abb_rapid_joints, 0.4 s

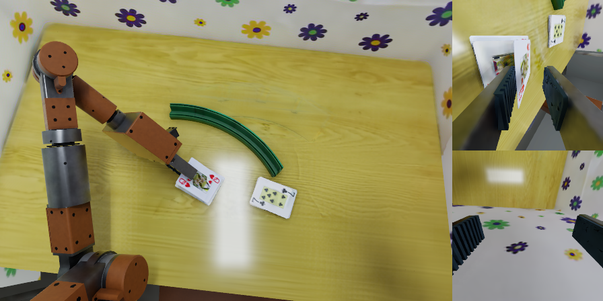R joints -9 121 129 -115 98 -132 18, 381 -362 429, 29 1 -96, 96 1 29, 88. L joints -121 -108 82 -82 -34 131 5, 424 142 63, -39 -66 -64, -32 -56 77, 24. Camera 282 67 664, 29 -1 -96, -1 -100 1
T_ROB_R: MoveAbsJ [-9.0,120.7,129.2,-115.5,98.1,-132.5,17.9], vmax, fine, tool0;
T_ROB_R: g_MoveTo 88.0;
T_ROB_L: MoveAbsJ [-121.4,-108.0,82.3,-81.8,-34.0,130.5,5.1], vmax, fine, tool0;
T_ROB_L: g_MoveTo 24.5;

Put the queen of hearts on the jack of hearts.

T_ROB_L: MoveAbsJ [-125.8,-106.3,79.9,-81.4,-36.0,134.5,3.4], vmax, fine, tool0;
T_ROB_L: g_MoveTo 42.2;
